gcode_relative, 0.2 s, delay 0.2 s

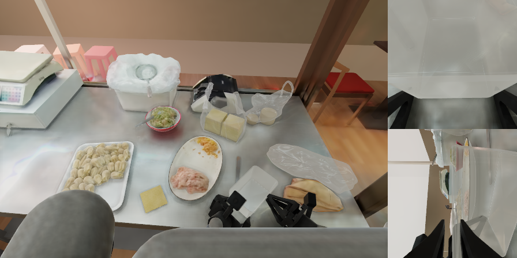R 342 -186 79, 74 67 0, 0 0 -100, 17. L 336 -87 13, 58 -64 -50, -74 -67 -1, 87. Base. Camera 65 61 681, 71 0 -71, 0 -100 0

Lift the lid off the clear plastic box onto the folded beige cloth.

T1 G91 G1 X0.0 Y1.3 Z0.0 A0.1 B0.1 C0.1 S6.1
T2 G91 G1 X0.0 Y0.0 Z0.0 A0.0 B0.0 C0.0 S81.8
